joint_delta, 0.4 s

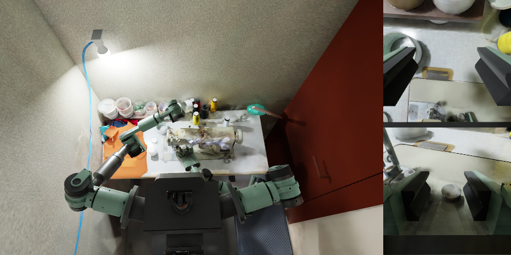R joints 112 -99 -139 -88 -38 57 60, 421 14 16, 86 31 -40, 34 -94 1, 35. L joints 19 102 -43 -63 -32 103 -72, 578 62 155, 31 3 -95, 10 -99 1, 57. Camera -187 -37 1428, 48 -1 -88, -3 -100 -1

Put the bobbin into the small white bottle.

R513504490502508509509501 L433587547647496378586502
